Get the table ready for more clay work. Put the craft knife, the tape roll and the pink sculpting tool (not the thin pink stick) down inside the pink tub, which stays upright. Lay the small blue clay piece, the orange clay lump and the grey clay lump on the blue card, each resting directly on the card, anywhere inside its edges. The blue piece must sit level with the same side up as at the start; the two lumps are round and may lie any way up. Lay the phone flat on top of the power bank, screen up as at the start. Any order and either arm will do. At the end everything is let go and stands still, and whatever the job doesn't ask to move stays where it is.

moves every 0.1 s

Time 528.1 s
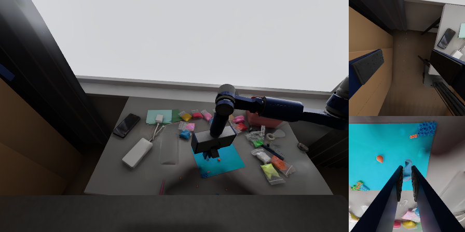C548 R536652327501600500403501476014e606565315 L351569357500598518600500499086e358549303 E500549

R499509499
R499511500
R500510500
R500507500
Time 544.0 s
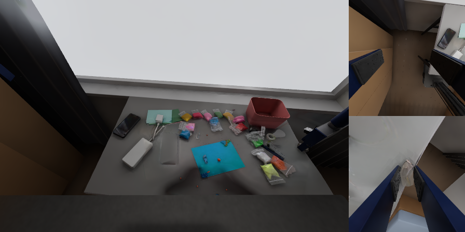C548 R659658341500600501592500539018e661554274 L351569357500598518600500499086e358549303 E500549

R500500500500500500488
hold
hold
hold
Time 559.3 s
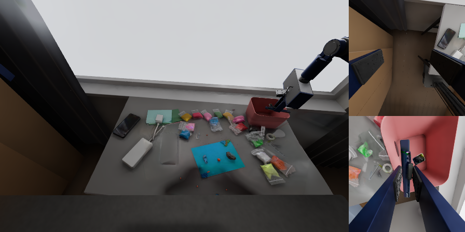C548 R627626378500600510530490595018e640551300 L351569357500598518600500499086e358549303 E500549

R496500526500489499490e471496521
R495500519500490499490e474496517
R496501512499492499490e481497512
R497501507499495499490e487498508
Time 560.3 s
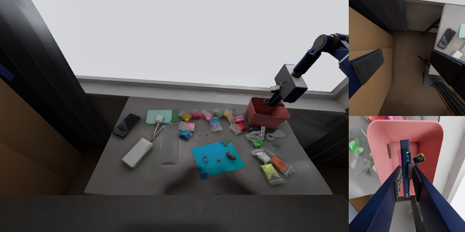C548 R625626387501599510516490598018e629552308 L351569357500598518600500499086e358549303 E500549

R500556505e494528503
R500583502501500500490e492541502
R500569498e495533499
R500531497e497515500
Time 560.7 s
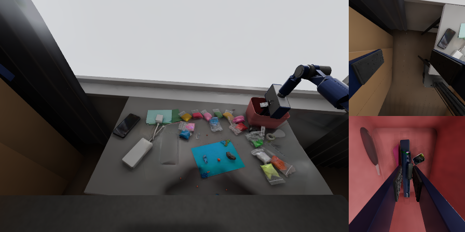C548 R625654386501599510517490598018e627563308 L351569357500598518600500499086e358549303 E500549

R500505499
hold
hold
hold
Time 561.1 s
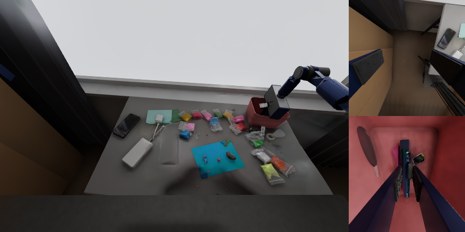C548 R625654387501599510517490598018e627564308 L351569357500598518600500499086e358549303 E500549

R500500500500500500514
R500500500500500500509
hold
hold
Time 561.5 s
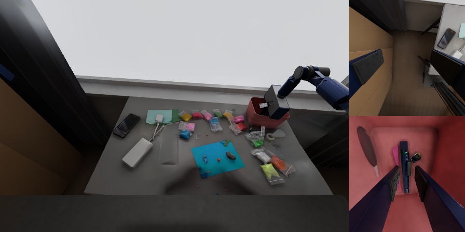C548 R625654387501599510517490598027e627563308 L351569357500598518600500499086e358549303 E500549

hold
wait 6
R500480501e504490499
R501438499e515470495
R503413491e524457489
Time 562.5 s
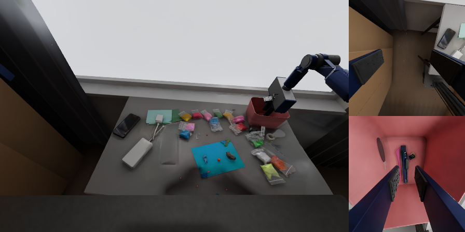C548 R625637386501599510516490598027e630557307 L351569357500598518600500499086e358549303 E500549

R504429487e522464487
R502469493e510484493
R501495498
hold
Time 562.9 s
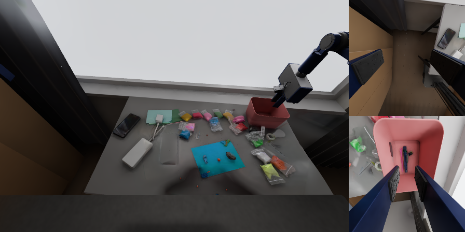C548 R626624384501599511517489598027e635549304 L351569357500598518600500499086e358549303 E500549

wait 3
R501500500e501500500
R503499500501503500500e504500498
R505499500503507500500e508500494
R507500500504509501500e512500492
R509500499504511501500e513500490
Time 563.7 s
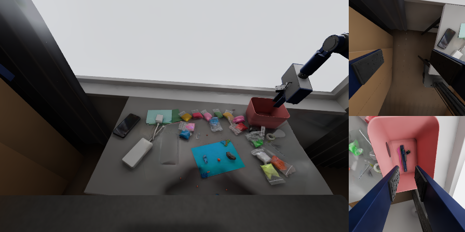C548 R628623384501599515528485595027e639549301 L351569357500598518600500499086e358549303 E500549

R510500498504513502500e516500487
R509501496505514503500e518501485
R509502493505516503500e521501481
R508503489505517504500e521500480
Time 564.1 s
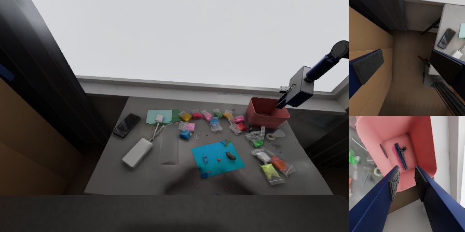C548 R631624381501597522550480584027e646549295 L351569357500598518600500499086e358549303 E500549

R506504486505517506500e522499477
R504505483504517507500e521499476
R501506481503518507500e519499476
R499507479502517507500e517498477
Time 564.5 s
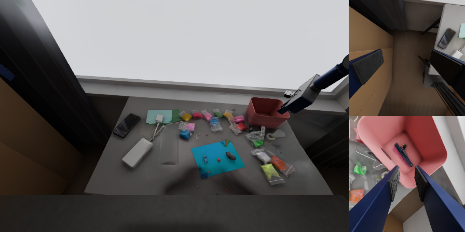C548 R632626374498596528572482567027e655549284 L351569357500598518600500499086e358549303 E500549

R497507476501516508500e516498476
R495507475501516508500e515498476
R494507476500515508500e513498477
R494506477499513508500e510498480
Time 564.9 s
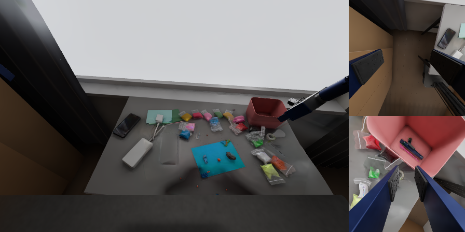C548 R629630364492595530588492548027e661548275 L351569357500598518600500499086e358549303 E500549

R494504479499511507500e509497482
R495504482499509505500e507498485
R496503487500507504500e505499489
R497501493500504503500e503499493
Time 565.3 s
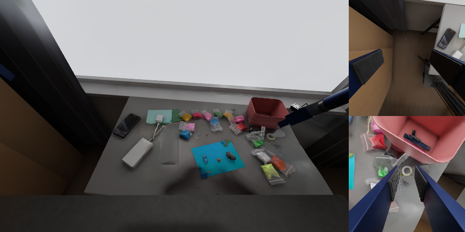C548 R627631357489595530593500536027e663548269 L351569357500598518600500499086e358549303 E500549

R499500497e501499498
hold
hold
hold
hold
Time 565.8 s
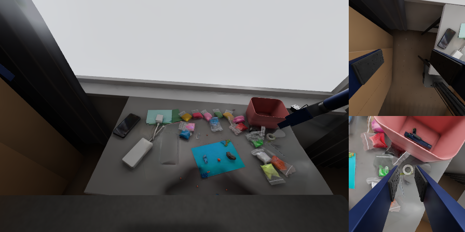C548 R627632356488595529593501536027e663548269 L351569357500598518600500499086e358549303 E500549

R501506501500500499526
R501512501500500499526
R500514501500500500507
R500511500
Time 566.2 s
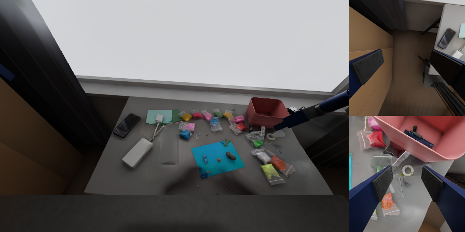C548 R627636357488595530593500536053e663549269 L351569357500598518600500499086e358549303 E500549

R501510500
R501513501
R500514501
R500514501
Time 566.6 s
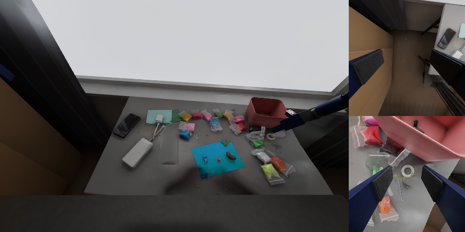C548 R627641357488595530594500535053e663550270 L351569357500598518600500499086e358549303 E500549

R501514501
R500513500
R500513500
R501513500
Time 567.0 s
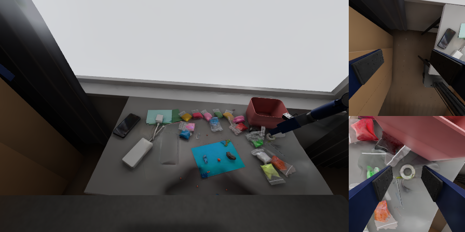C548 R627646357488595530594500535053e662552271 L351569357500598518600500499086e358549303 E500549

R501514501
R500514501
R500511500
R500510500
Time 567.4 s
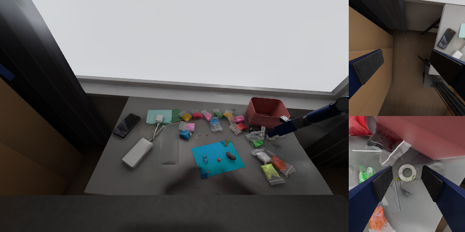C548 R627652358488595530594500535053e662554273 L351569357500598518600500499086e358549303 E500549

R500513500
R500514499
R500512499
R500509500
